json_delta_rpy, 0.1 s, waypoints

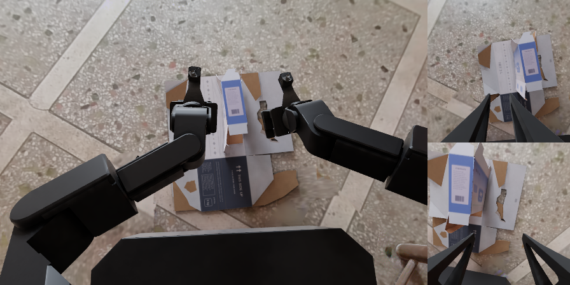R 462 -152 192, 27 7 -96, 20 -98 -1, 83. L 476 70 234, 43 -4 -90, -8 -100 1, 33. Camera 226 64 950, 23 -5 -97, -5 -100 4

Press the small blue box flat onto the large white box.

{"right": {"position": {"x": -22.1, "y": -38.9, "z": 20.0}, "rotation": {"roll": 0.0, "pitch": -1.6, "yaw": 2.1}}, "left": {"position": {"x": 17.8, "y": -41.0, "z": -20.0}, "rotation": {"roll": 0.1, "pitch": 0.5, "yaw": 0.9}, "grip": 0.34}}
